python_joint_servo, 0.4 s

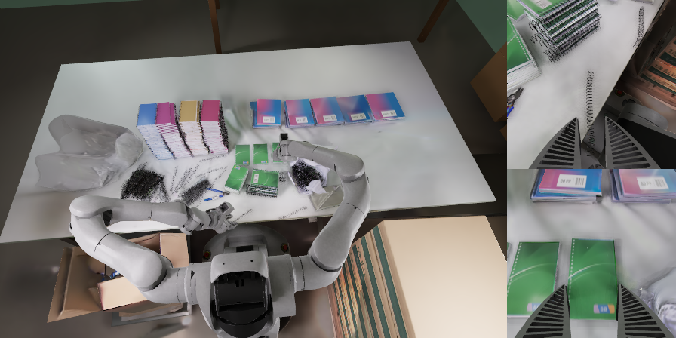R joints 19 -42 -121 -82 134 -19 -38, 664 -230 32, 46 -2 -89, -6 -100 0, 75. L joints -25 60 135 -142 -89 29 32, 326 42 42, 25 -39 -88, -84 -54 0, 37. Camera -99 -31 1310, 48 -3 -88, -9 -100 -1
right.servo_j([0.338, -0.731, -2.111, -1.435, 2.331, -0.329, -0.655])
right.gripper.move(0.075)
left.servo_j([-0.430, 1.049, 2.349, -2.477, -1.553, 0.499, 0.566])
left.gripper.move(0.037)

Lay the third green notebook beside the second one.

right.servo_j([0.315, -0.716, -2.112, -1.411, 2.317, -0.313, -0.637])
right.gripper.move(0.068)
